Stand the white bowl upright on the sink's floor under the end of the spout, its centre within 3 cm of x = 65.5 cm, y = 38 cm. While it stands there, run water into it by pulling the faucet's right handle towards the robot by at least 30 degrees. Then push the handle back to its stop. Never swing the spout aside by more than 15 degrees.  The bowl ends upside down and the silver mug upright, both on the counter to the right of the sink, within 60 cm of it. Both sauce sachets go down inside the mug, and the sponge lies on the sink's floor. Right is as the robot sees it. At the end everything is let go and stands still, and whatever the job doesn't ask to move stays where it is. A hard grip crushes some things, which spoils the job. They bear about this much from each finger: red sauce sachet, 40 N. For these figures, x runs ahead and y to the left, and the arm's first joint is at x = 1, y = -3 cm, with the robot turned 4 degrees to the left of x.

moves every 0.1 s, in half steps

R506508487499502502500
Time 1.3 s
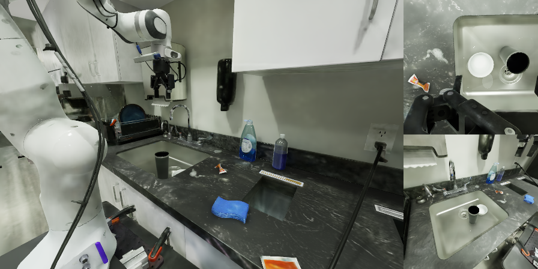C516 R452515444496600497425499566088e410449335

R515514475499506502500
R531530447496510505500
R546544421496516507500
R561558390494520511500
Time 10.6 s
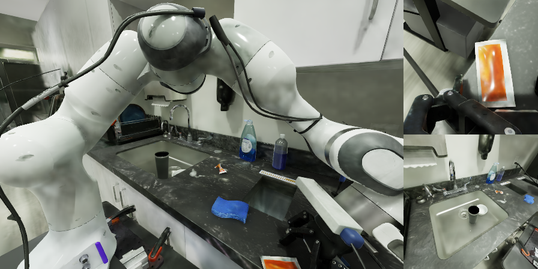C516 R544600319441580509513499599088e485487344

R502502501500500500460
R502502501500500500460
R502502501500500500460
R502502501500500500460
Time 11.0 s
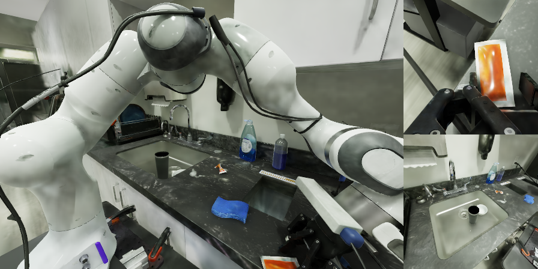C516 R544600319441580509513499599057e485487344

R502502501500500500460
R502502501500500500460
R502502501500500500462
R502502501500500500470
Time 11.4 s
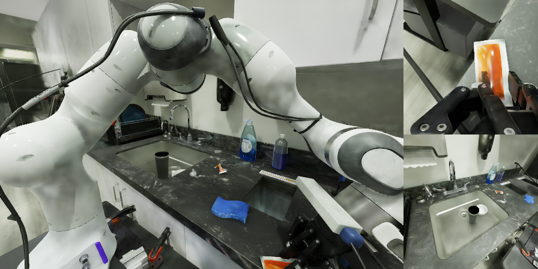C516 R544600320441580509513499599030e485486345

R502502501500500500470
R502502501500500500470
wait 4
R499492502
R498480506499498497490
R485464526500496494490
R472448545501492490490
R447438575502488482490
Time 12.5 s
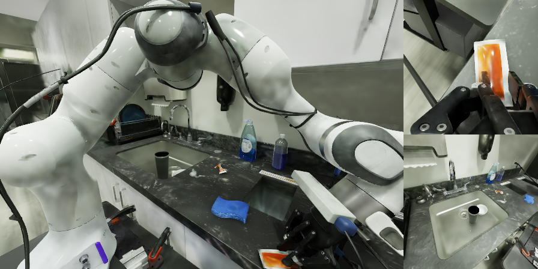C516 R544597322441581508511498599030e484484346

R428436598502484475490
R406442620502480471490
R391448634505478468490
R380454639505476466490
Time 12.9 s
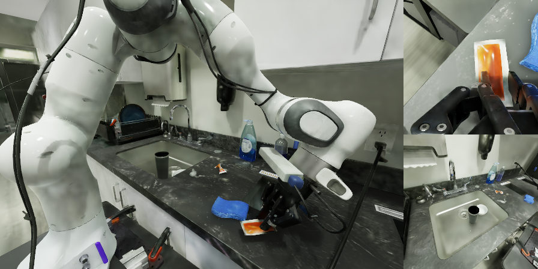C516 R537590339450587502501498600030e469469351

R378458640508476465490
R379460638509476463490
R384460636509476463490
R387458632509476463490
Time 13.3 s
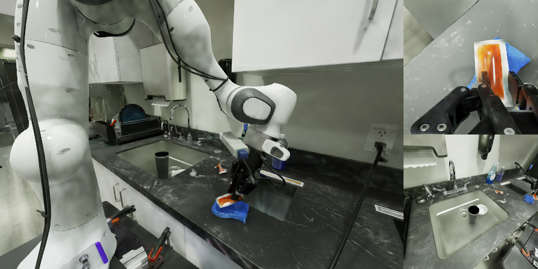C516 R519584365466594498485497599030e445454348

R392458630509476463490
R396460629509476463490
R401462629509478463490
R403464629510478463490
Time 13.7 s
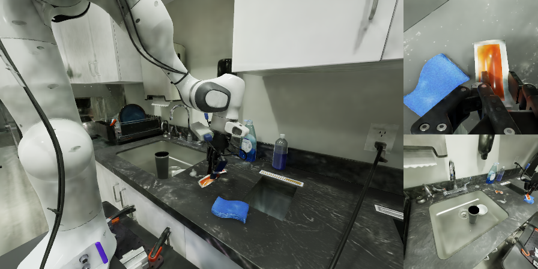C516 R504579387482598497472497596030e427449341

R407468629510478463490
R409472629512478466490
R411478630514478467490
R413484631517478470490
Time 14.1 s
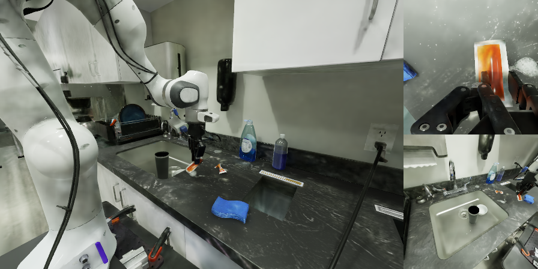C516 R489576409499600501459498591030e418448337

R415490631517478470490
R416494634519478470490
R417496637520476471490
R418498639520476473490
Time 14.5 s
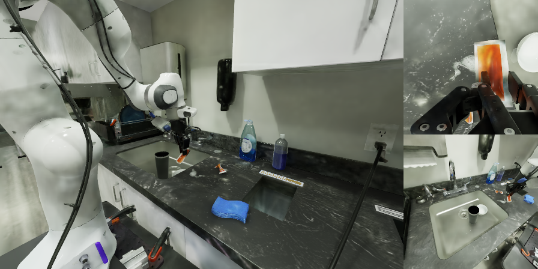C516 R474575430513598511448497585030e414448339

R420502642519476475490
R420506646519476475490
R421508650520476477490
R423508657520476477490
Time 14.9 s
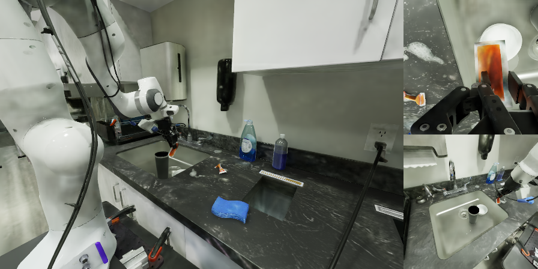C516 R459574450525594523436498577030e414449345

R427506663520478479490
R431506664519480481490
R433506665520480484490
R444506652517482487490
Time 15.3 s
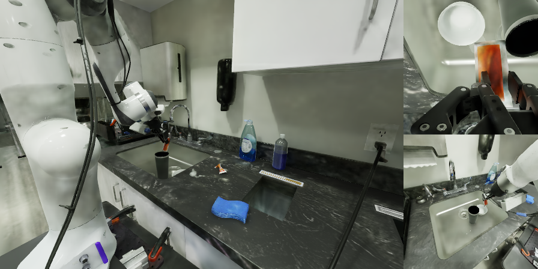C516 R446575471533587536426500567030e419451356

R454508634515486488490
R473508605510492491490
R485504581507496492490
R498502554502498494490
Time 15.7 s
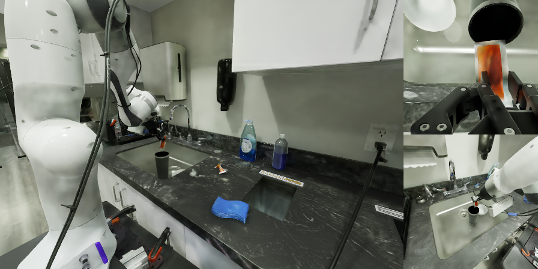C516 R439576483533584543422499563030e424453365

R509498537
R515498524
R515496518
R516498514
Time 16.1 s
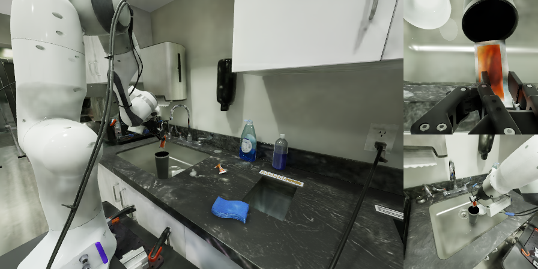C516 R438576486533584544422499562030e425454367

R516498514
R513498513
R508500509
R502500505
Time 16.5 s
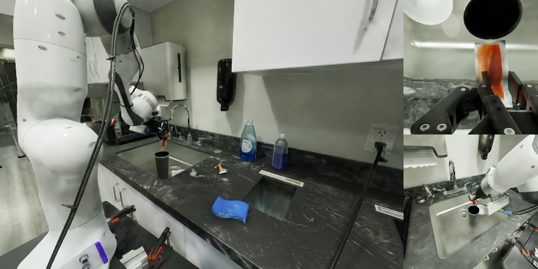C516 R440576488535583543422500563030e426455368

hold
hold
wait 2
R503510499
R505520498
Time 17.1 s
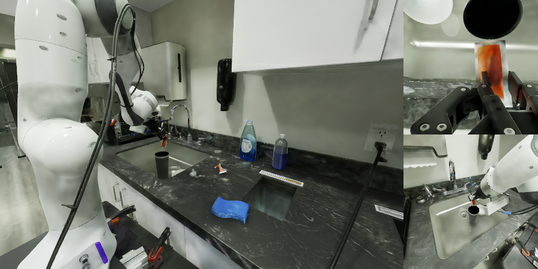C516 R440576488535583543422501563030e426455369

R505538498
R505554498
R505568498
R503576499503506503490
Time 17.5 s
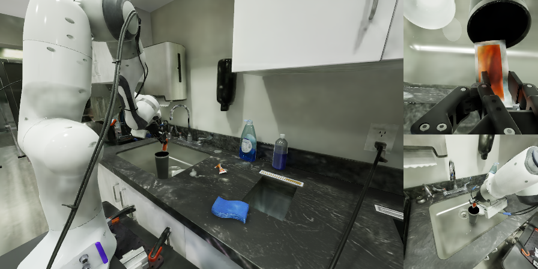C516 R441583487536583543421503561030e429457372

R497572497503506503490
R492566497503506503490
R491558497502504505490
R489552494503504503490
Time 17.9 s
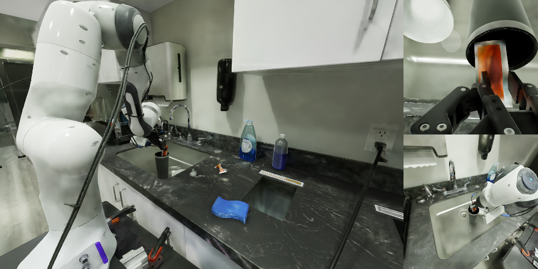C516 R440592486536583543421502561030e432460378

R492550493
R491548490501504503490
R492544491501504503490
R492540491501504504490
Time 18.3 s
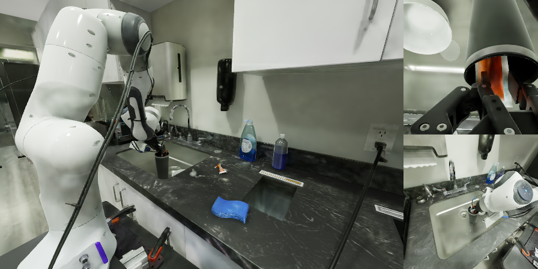C516 R438600484536583543421503561030e434463382

R494532492503506503490
R496524494503506503490
R498516495503504503490
R499508497
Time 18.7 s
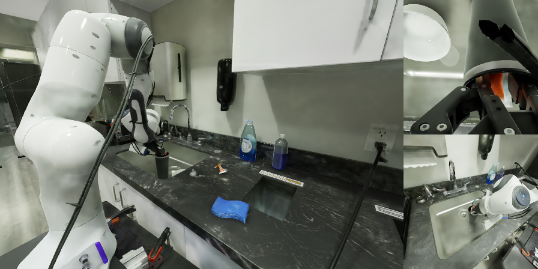C516 R438603484536583543421502562030e435465384

R501504496501504503514
R499504496501504503509
R499504496501504503509
R498504495
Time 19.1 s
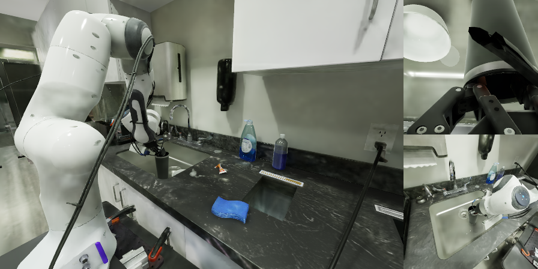C516 R438603484536583543422502562038e434465384

R498502495
R499502497
hold
hold
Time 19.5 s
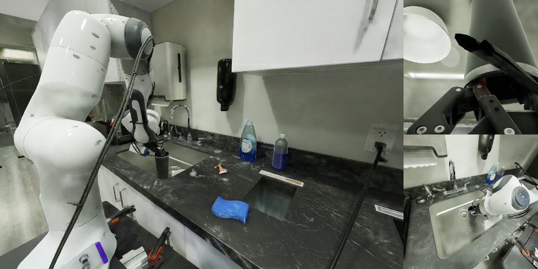C516 R438603484536583543422501563038e434465384

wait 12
R501486498
R501474498
R504444495499502502500
R509416492499504504500
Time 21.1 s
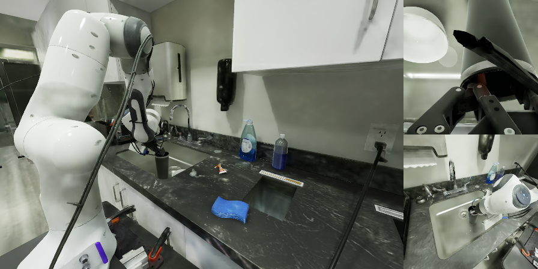C516 R437602484535583543422500563038e434465384

R526398479495514509505
R541392466493520514505
R559412446488532523510
R571438434485542531506
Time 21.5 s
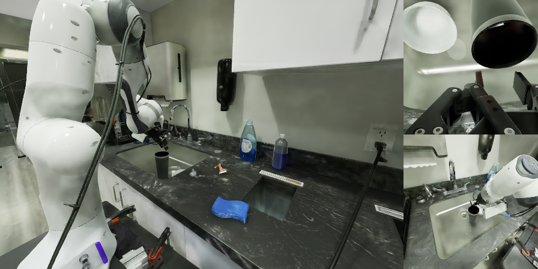C516 R443588483531588536433494574047e431458373

R579468424483550538512
R580490420483554543508
R580504420480556546513
R579510419479556548507
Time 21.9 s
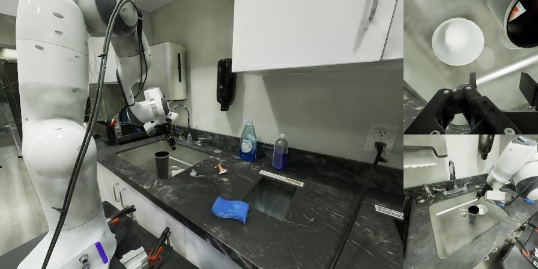C516 R457586473519596522461487591061e431455367

R575510422477556549513
R571508427479556550507
R571504434482558553512
R569504441486558554506
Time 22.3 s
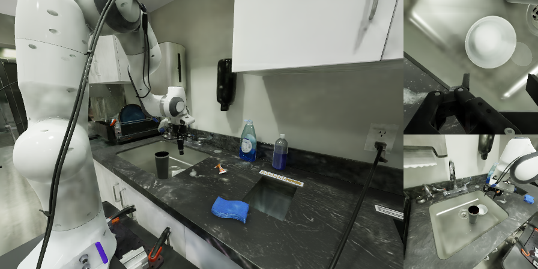C516 R472587460501599510496490599075e436455364

R569506446493556557510
R572508451499556557505
R574510451510556556506
R575510454521556556500
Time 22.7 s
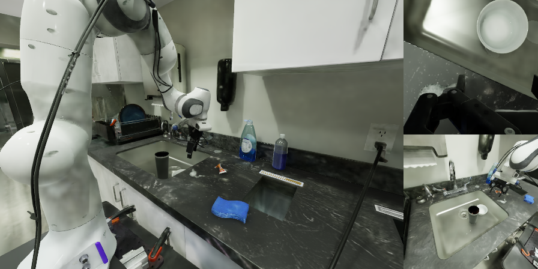C516 R486589450480597515531492595083e443456362

R572508457530556555500
R569504460536554550500
R567502464539554547500
R567498466541554546500
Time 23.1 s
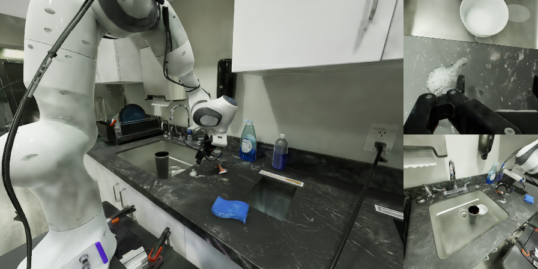C516 R500591441468587538562489577084e451458356

R568498468543556547500
R570496469546556545500
R574494470546556543500
R579492474548554540500
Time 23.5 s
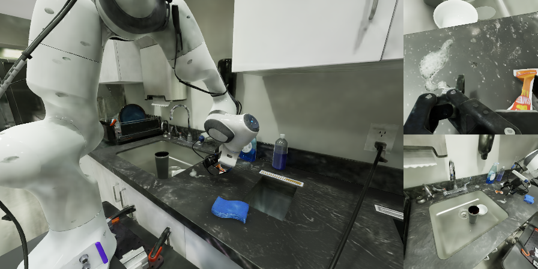C516 R510592432468573560583491554084e458461351

R574488483543548534500
R566486491540542531500
R549484504535530522500
R538480513528520516500
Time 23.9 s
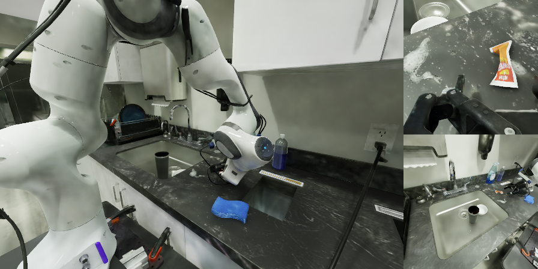C516 R521594425476558578596499529084e466465344

R523478520522510510500
R512476525518504504500
R507474528516502503500
R505474527516500501500
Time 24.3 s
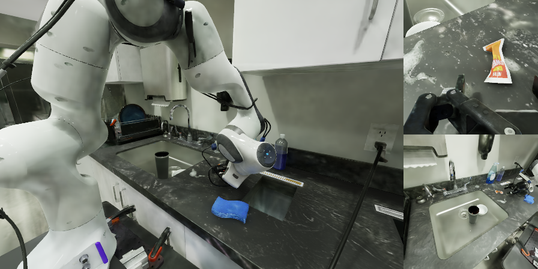C516 R523594425478556580596501526084e467466343

R504474527515500501500
R504476525515500501500
R504482520513500500500
R502488513508500501500
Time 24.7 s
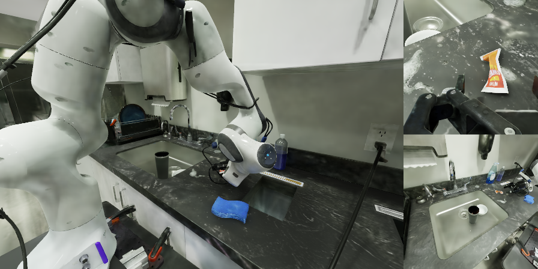C516 R523592427478552583597500526084e467466343

R502496507
hold
hold
hold
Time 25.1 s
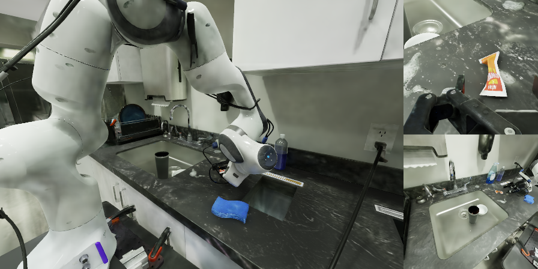C516 R523591428478550584597500526084e468467343

hold
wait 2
R497500503
R496502505
R497504509500498500500
